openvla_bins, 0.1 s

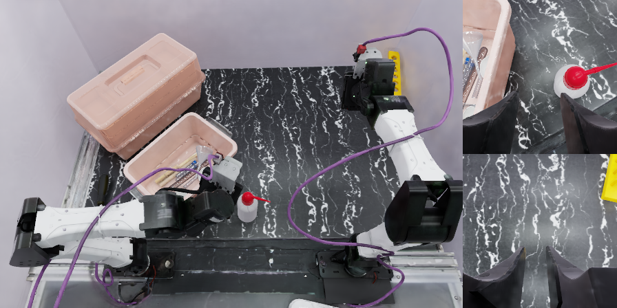R 340 -164 912, 2 -40 92, 100 -1 -2, 23. L -15 93 809, 42 -42 81, 87 45 -22, 47. Camera 941, -3 -50 -86

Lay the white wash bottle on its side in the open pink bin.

128 128 128 128 128 128 64 131 137 129 133 132 125 193
